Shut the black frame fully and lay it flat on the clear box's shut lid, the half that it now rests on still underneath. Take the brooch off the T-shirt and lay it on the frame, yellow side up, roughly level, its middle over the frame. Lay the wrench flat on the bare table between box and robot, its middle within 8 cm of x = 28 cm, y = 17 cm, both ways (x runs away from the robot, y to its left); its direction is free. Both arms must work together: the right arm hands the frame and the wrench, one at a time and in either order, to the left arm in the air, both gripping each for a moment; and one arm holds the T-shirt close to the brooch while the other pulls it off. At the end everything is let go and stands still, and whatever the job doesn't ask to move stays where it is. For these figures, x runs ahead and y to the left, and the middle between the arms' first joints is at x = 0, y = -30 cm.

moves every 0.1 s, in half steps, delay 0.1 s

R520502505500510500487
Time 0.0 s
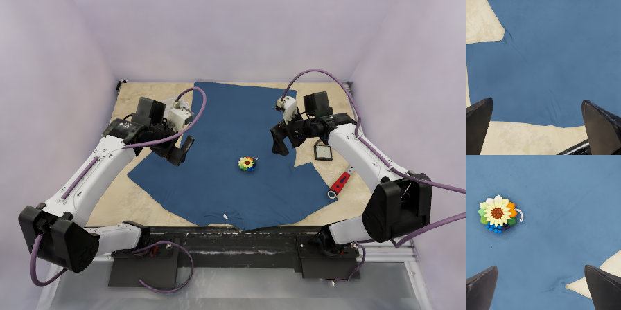C562 R541677359450577540570508571089 L450671347525586544581506442090

R537504509501518498487
R565504515503532497490
R587500525505544498500
R572490526509538499500
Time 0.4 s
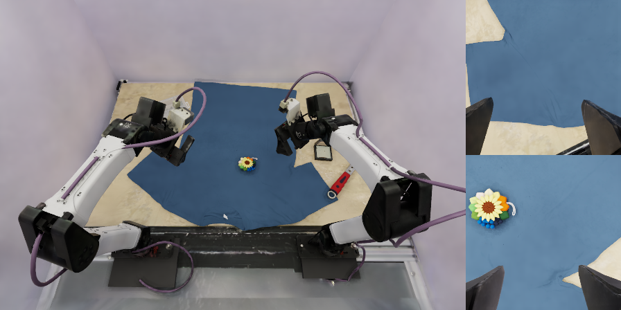C562 R547680359455579541575509566076 L450671347525586544581506442089

R571484532513540500500
R575484533513542498500
R564486529513536500500
R574486531513540498500
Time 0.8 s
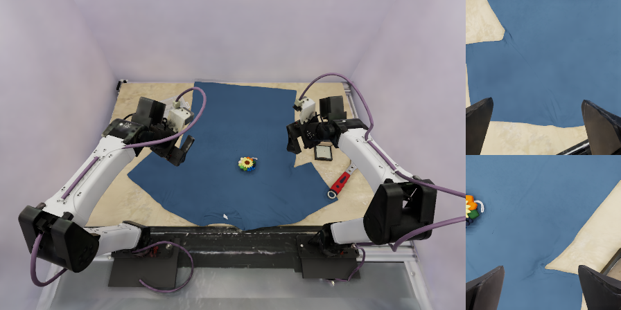C562 R558682361465580549586507550076 L450671347525586544581506442089

R577486534513542498500
R566484530513536498500
R575484533514540497500
R580486533514542497500
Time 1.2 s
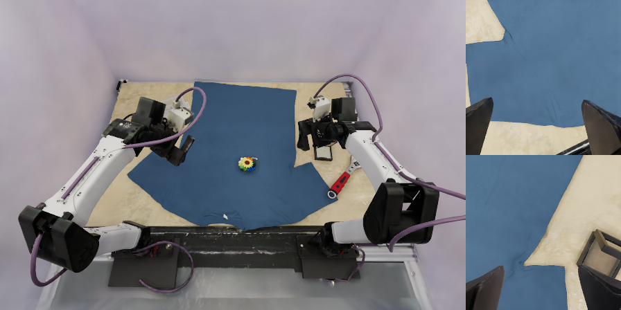C562 R568682364476580555594505534076 L450671347525586544581506442089

R568486529513536498500
R574486531513538498500
R568488531511536498500
R568490531511536498500
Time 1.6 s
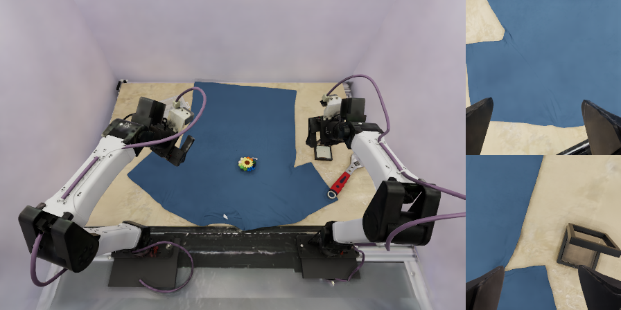C562 R578682366486579560598503519076 L450671347525586544581506442089

R553492525510528497500
R546492525510524497500
R541492523510522497500
R542492524509522499500
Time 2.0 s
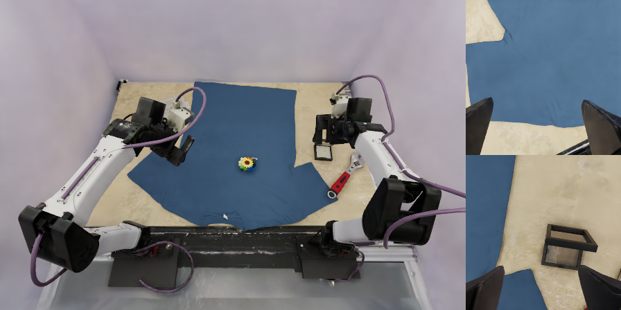C562 R584683368495578562600501507076 L450671347525586544581506442089

R541494523509522499500
R537492522509520499500
R529490521510514497500
R529488521510514497500
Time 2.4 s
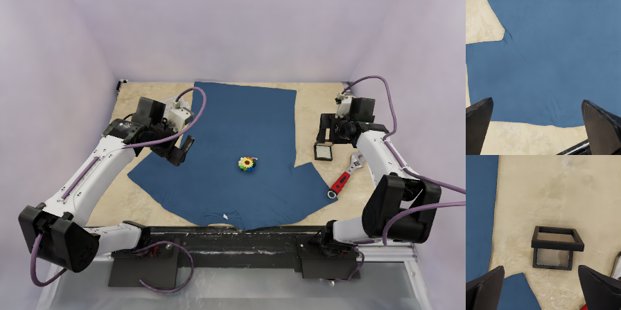C562 R588683369500578563600501499076 L450671347525586544581506442089

R529490521509514499500
R533490520507516498500
R529490519507514498500
R523486519510512497500
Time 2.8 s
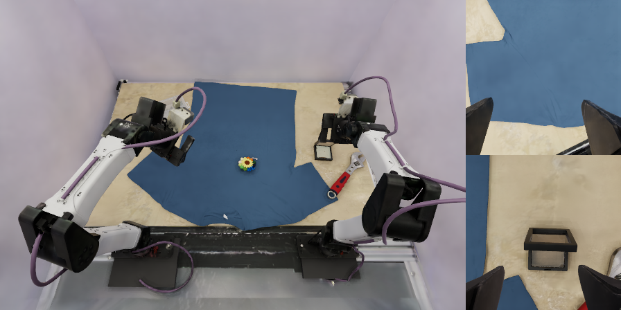C562 R590684369502578562600500496076 L450671347525586544581506442089

R518482521510508497500
R516480521511508498500
R514482520511506500500
R514482520511506500500
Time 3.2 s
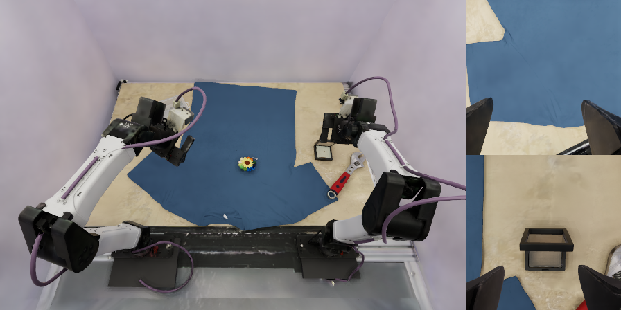C562 R591684369504578562600500494076 L450671347525586544581506442089

R513482517509506499500
R508486513507504498500
R505488510
R504490508
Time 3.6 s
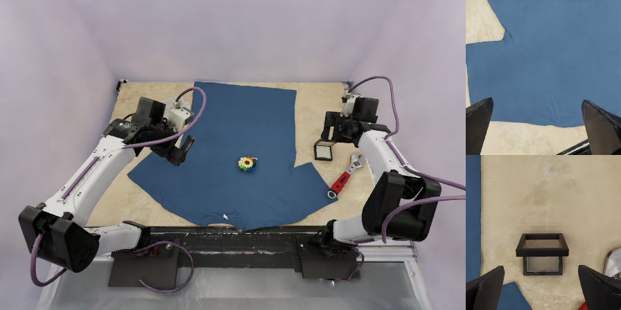C562 R593683371506576565600500491076 L450671347525586544581506442089

R500492506
R501492504
R501494504
hold
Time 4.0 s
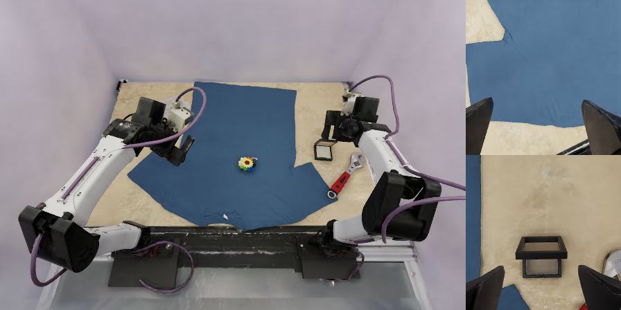C562 R593683371506575565600500491076 L450671347525586544581506442089

hold
hold
hold
hold
R500514506498500499483
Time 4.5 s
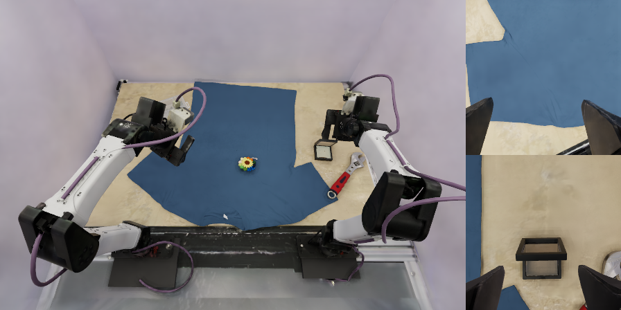C562 R593682372506575566600500491076 L450671347525586544581506442089

R500528513498500499483
R501546528500500500488
R502558537
R500562542
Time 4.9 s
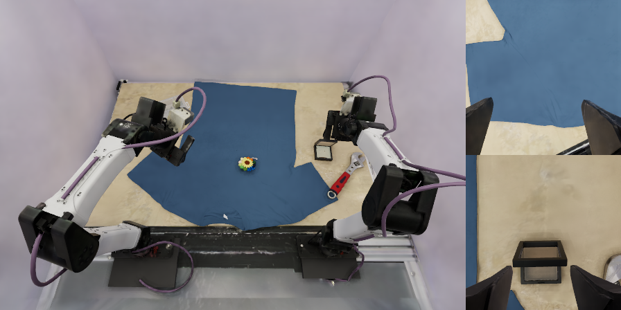C562 R594686374507576565600499490060 L450671347525586544581506442089

R499562544
R496550524
R494536504
R491520478
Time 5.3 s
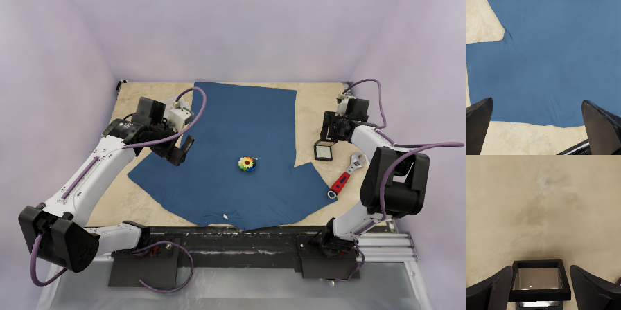C562 R595695380507576565599500490060 L450671347525586544581506442089

R488520457
R487522442
R486514444
R486516450
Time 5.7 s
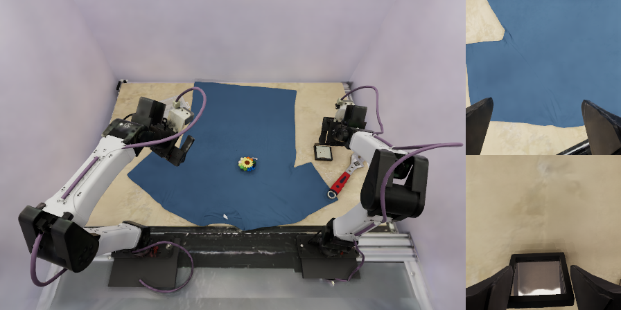C562 R594698375507576564599499490060 L450671347525586544581506442089

R487524453
R490534456
R491540461
R492534469
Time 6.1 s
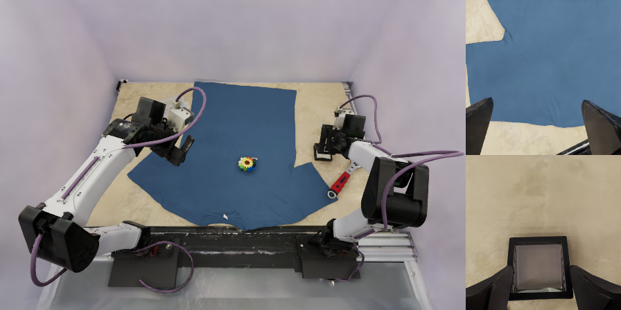C562 R593701370507576565599499490060 L450671347525586544581506442089

R494530476
R495520485
R497518486
R497516486
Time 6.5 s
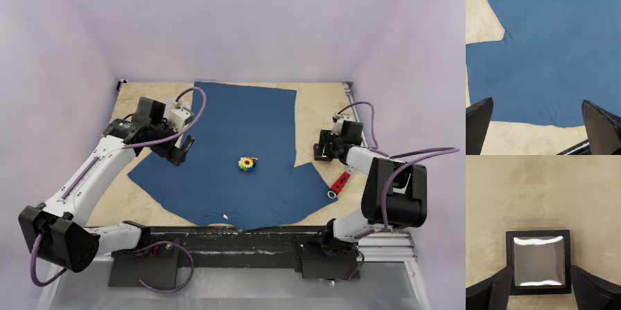C562 R593705368507575566599499490060 L450671347525586544581506442089

R495516483
R494504481
R495494479
R494478481490498503529
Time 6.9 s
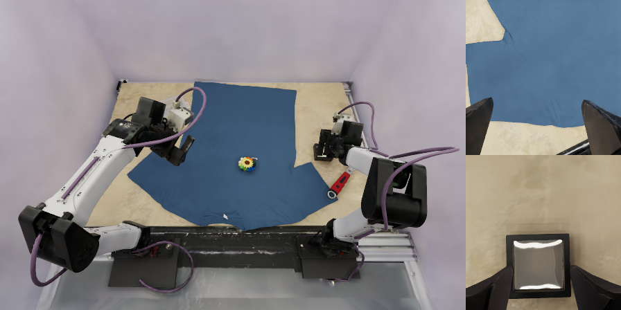C562 R593705368508574567599499490060 L450671347525586544581506442089

R493462483486498503529
R496466492471498504521
R497480497460498505500
R495506490445498506500
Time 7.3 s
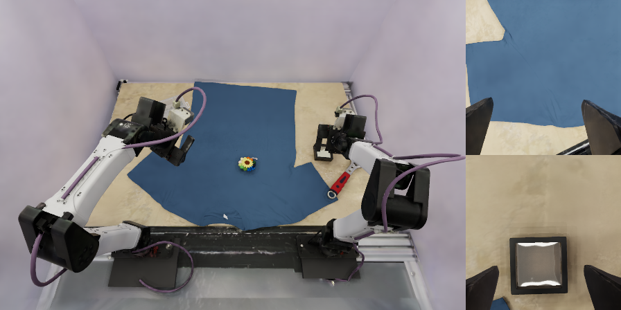C562 R594699371507576564599499490088 L450671347525586544581506442089

R492536474432498507500
R488544462425498509500
R487538459427498508500
R485526454443496505500
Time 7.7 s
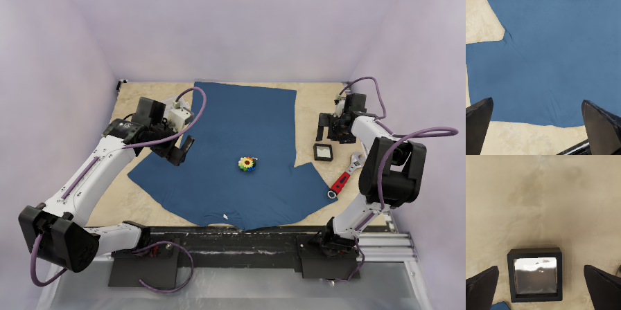C562 R596699377505589545599500488088 L450671347525586544581506442089

R481522451445496506500
R481518451445496506500
R486512463449496505500
R486514463449496505500
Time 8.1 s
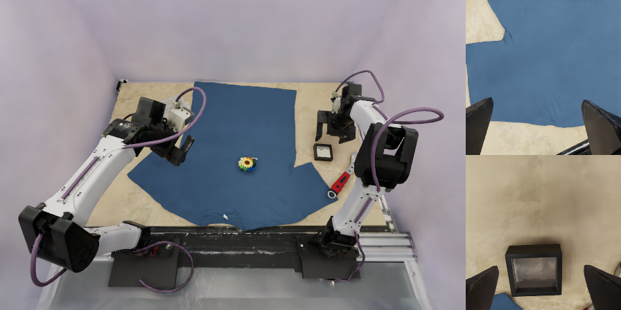C562 R596701378504596527599500488088 L450671347525586544581506442089

R483512453447496506500
R482508455451496506500
R482506455456496505500
R481504446464496504500
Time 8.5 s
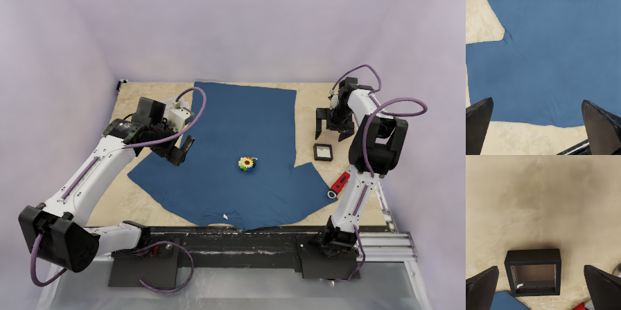C562 R596703380502599512599500489088 L450671347525586544581506442089

R482500449471496503500
R483500452478496503500
R484498460482496502500
R484500467484496503500
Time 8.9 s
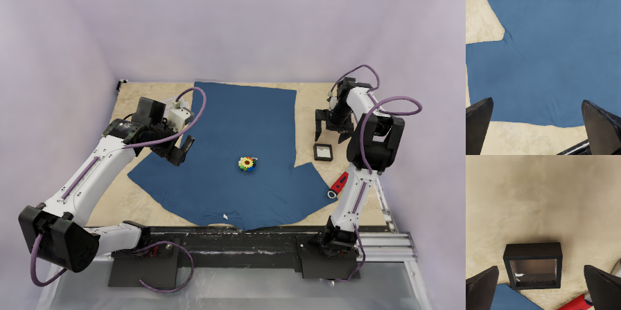C562 R596703377501600505599500489088 L450671347525586544581506442089

R487500470487496502500
R491500478491498501500
R497500486493498502500
R499502491
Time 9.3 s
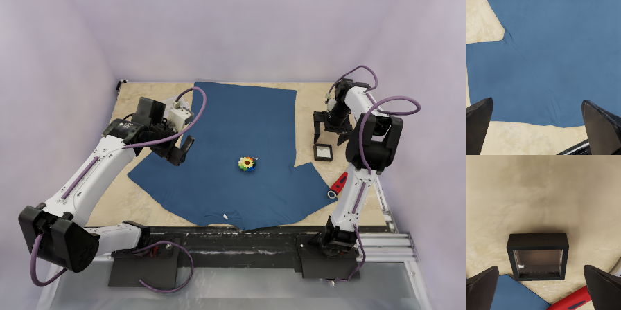C562 R594703375500600501600500490088 L450671347525586544581506442089

R500502494
hold
hold
hold
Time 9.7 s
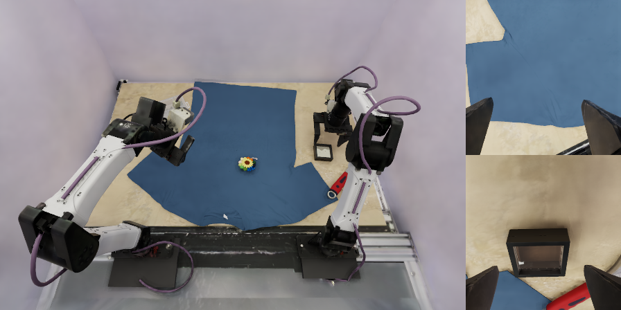C562 R594703373500600498600500490088 L450671347525586544581506442089

hold
R497506497
R494508492
R493508489
R494506487
R494498498506498500500
R496492505509498499500
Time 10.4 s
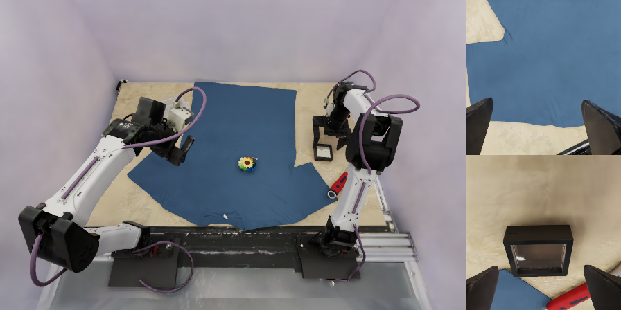C562 R593705370499600494600500490088 L450671347525586544581506442089

R497494509509498499500
R498496512511498498500
R499506510509498499500
R497516509509498499500
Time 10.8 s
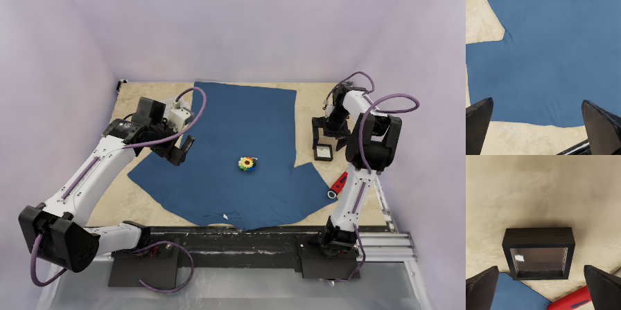C562 R593707370499600494600500491088 L450671347525586544581506442089

R498518512509500499500
R499520510509500499500
R499518510509500499500
R499514510507500498500
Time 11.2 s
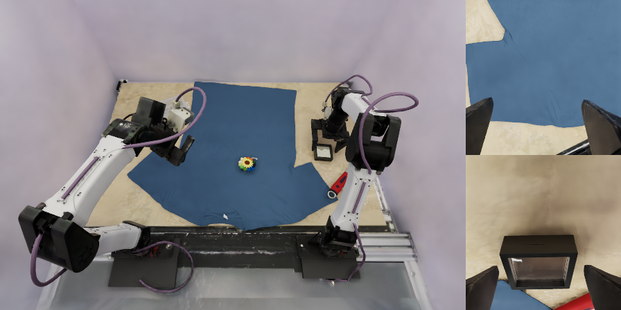C562 R593710370500600495600500491088 L450671347525586544581506442089

R499512510507500498500
R499514510506500500500
R497518508
R496518505
